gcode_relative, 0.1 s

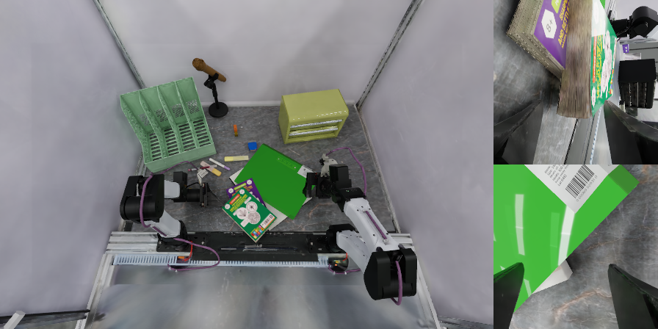R 213 -246 53, 57 24 -78, 9 -97 -23, 85. L 158 150 41, 11 -97 -23, -28 -25 93, 59. Camera -165 7 948, 49 3 -87, 1 -100 -3

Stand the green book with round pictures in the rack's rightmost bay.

T2 G91 G1 X0.7 Y-3.3 Z0.3 A0.0 B-0.3 C0.2 S58.4
